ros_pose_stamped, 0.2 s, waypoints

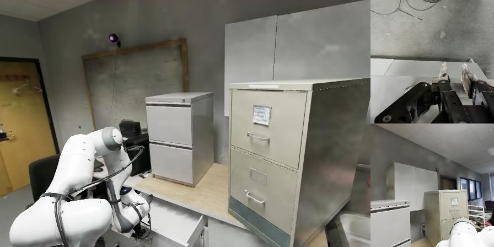R 379 178 -87, 12 -1 -99, -7 100 -2, 25. Camera -171 -547 806, 81 53 -24, 54 -84 -4
pose: {position: {x: 0.3790, y: 0.1778, z: -0.0872}, orientation: {x: -0.037, y: 0.998, z: -0.006, w: 0.060}}
gripper: {position: 0.0254}

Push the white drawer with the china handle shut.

pose: {position: {x: 0.3740, y: 0.1804, z: -0.0930}, orientation: {x: -0.028, y: 0.998, z: -0.001, w: 0.051}}
gripper: {position: 0.0255}
